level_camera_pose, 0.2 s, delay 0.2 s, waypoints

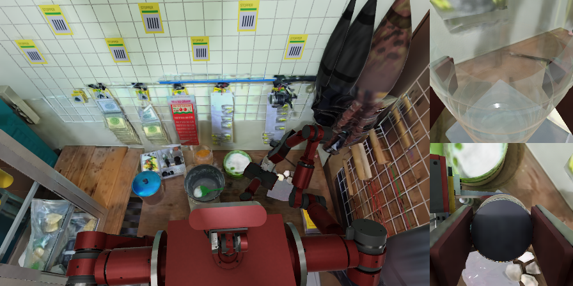R 256 1061 638, -31 93 22, 58 0 82, 38. L 254 1169 636, 50 37 78, 84 1 -54, 63. Camera 1267, -2 83 55, 100 3 0
R564765409469593522558500582038 L563792409550537578584501446063

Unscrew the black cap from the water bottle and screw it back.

R564767410469592523558499581000 L564792409550537578584500446023
